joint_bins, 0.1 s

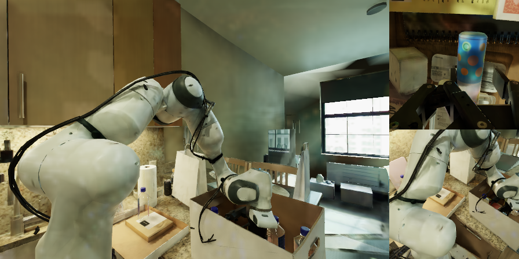R joints 11 46 -27 -119 39 147 54, 484 -185 47, -13 3 -99, 98 -16 -13, 46. Camera -105 -348 547, 81 59 0, 59 -81 -2

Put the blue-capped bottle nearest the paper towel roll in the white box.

128 128 128 128 128 128 128 140
